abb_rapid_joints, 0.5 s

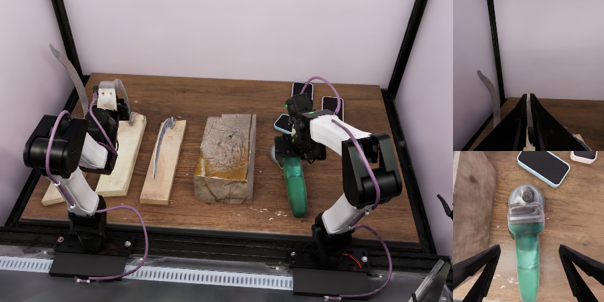R joints 20 71 45 -38 7 14, 277 -223 110, 46 4 -89, 9 -100 0, 87. L joints -4 78 14 77 -10 3, 361 309 251, 97 10 24, 10 -99 -2, 4. Camera -668 -92 1045, 71 5 -70, 8 -100 0
T_ROB_R: MoveAbsJ [20.3,70.6,45.4,-38.3,6.6,13.6], vmax, fine, tool0;
T_ROB_R: g_MoveTo 87.2;
T_ROB_L: MoveAbsJ [-4.4,78.0,14.3,77.4,-9.6,2.6], vmax, fine, tool0;
T_ROB_L: g_MoveTo 3.5;

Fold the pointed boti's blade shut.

T_ROB_R: g_MoveTo 87.7;
T_ROB_L: MoveAbsJ [-5.3,75.3,10.5,76.4,-10.5,3.4], vmax, fine, tool0;
T_ROB_L: g_MoveTo 36.0;
